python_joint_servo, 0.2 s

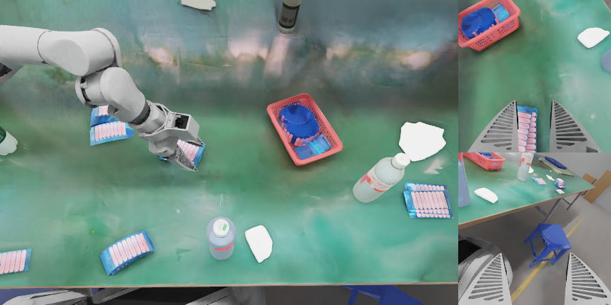R joints -138 -62 66 -168 114 -63 -54, 370 -256 94, 78 3 -63, 34 -86 37, 119. L joints -10 83 78 -122 -126 79 37, 488 275 88, 39 -11 -91, -54 -83 -13, 65. Camera 419 -101 831, 19 42 -89, 92 -39 2
right.servo_j([-2.402, -1.085, 1.145, -2.935, 1.983, -1.099, -0.950])
right.gripper.move(0.119)
left.servo_j([-0.166, 1.441, 1.360, -2.136, -2.202, 1.384, 0.639])
left.gripper.move(0.065)

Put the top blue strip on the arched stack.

left.servo_j([-0.668, 1.388, 1.868, -2.067, -1.974, 1.386, 0.337])
